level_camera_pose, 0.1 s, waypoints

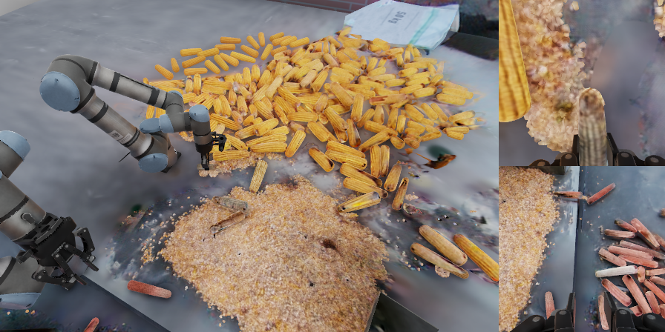R -374 691 300, 43 88 -22, -43 -1 -90, 33. L -199 1054 975, 0 100 0, 3 0 -100, 29. Camera 1114, 0 73 68, 100 0 0
R406673325543588478457499410033 L450764494500600500503500400029

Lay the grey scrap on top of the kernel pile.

L450757494500600500504500400000
